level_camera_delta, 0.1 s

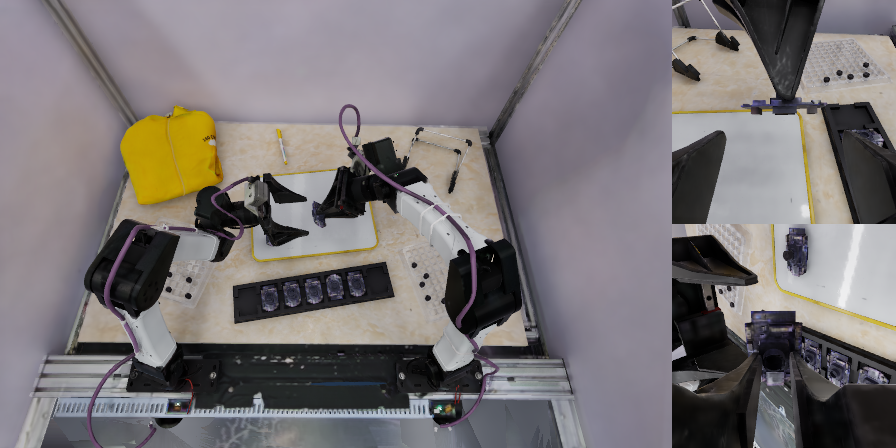R -12 752 429, -73 64 23, 67 74 6, 22. L -66 759 421, 99 -8 9, 9 -1 -100, 87. Camera 931, 2 89 46, 100 -2 0

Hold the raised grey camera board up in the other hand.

R501502498500500499478 L498507498499499500501
